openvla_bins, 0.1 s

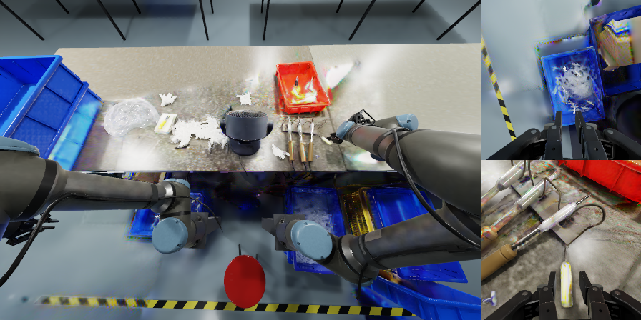R 542 -140 806, -33 -2 94, 73 -64 24, 35. L -838 285 597, 2 37 93, 24 -90 36, 22. Camera 758, -1 -37 -93

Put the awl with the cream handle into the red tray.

128 129 129 128 128 128 103 128 128 128 128 128 128 64
